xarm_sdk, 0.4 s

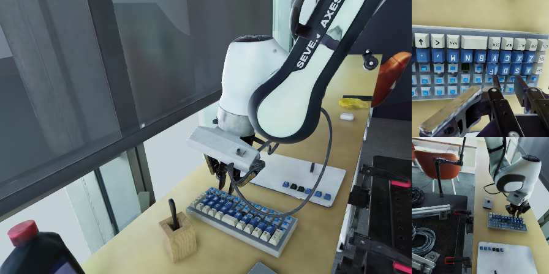R 626 135 88, 22 -1 -97, 97 5 22, 24. Camera 352 557 450, 56 -72 -41, -81 -57 -9
arm.set_servo_cartesian([625.9, 135.4, 87.6, 167.2, 1.2, 92.4])
arm.set_gripper_position(232)

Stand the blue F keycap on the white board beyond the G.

arm.set_servo_cartesian([616.8, 132.0, 71.2, 166.9, 0.0, 87.8])
arm.set_gripper_position(234)
